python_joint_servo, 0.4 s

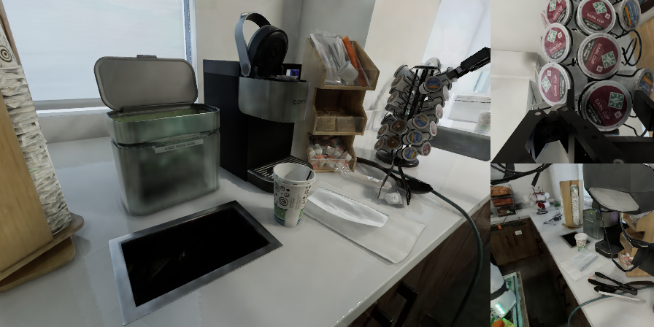R joints -3 16 -54 -100 63 122 -87, 539 -479 314, 71 5 -70, -6 100 1, 62. Camera 265 497 340, 74 -53 -41, -57 -82 5
arm.servo_j([-0.057, 0.282, -0.937, -1.749, 1.100, 2.134, -1.522])
arm.gripper.move(0.062)

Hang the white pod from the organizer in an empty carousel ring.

arm.servo_j([-0.051, 0.267, -0.940, -1.756, 1.096, 2.144, -1.520])
arm.gripper.move(0.061)
